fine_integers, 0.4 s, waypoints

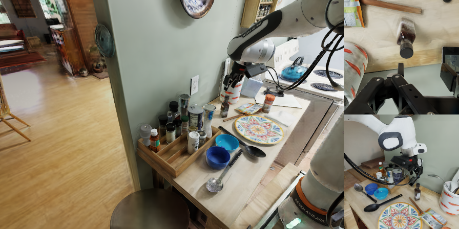R 551 -248 219, 27 -2 -96, 4 100 -1, 57. Camera 29 536 644, 67 -48 -57, -59 -81 0
55122,-24835,21873,534,28661,-275,5651

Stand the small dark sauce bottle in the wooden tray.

54928,-26920,20640,562,28849,-84,5615
